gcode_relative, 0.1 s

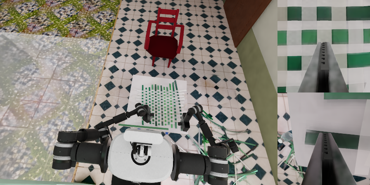R 378 -375 30, -14 0 -99, 99 4 -14, 0. L 446 -82 17, 3 -45 -89, -100 -5 0, 0. Camera -126 18 1465, 50 3 -87, 9 -100 3

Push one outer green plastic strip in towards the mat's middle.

T1 G91 G1 X-2.0 Y-1.0 Z-3.1
T2 G91 G1 X0.0 Y0.0 Z0.0 A0.0 B0.0 C0.0 S0.5
